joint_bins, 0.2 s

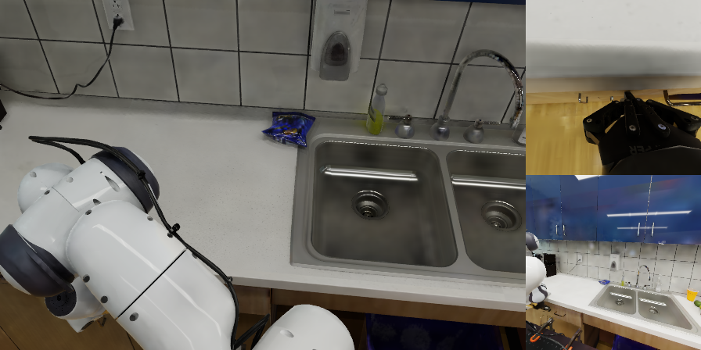R joints 60 60 -12 -107 -93 162 -36, 412 386 64, 53 -9 -84, -4 -100 8, 0. Camera -197 -7 1177, 69 7 -72, 9 -100 0

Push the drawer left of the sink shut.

127 128 128 129 125 128 130 0
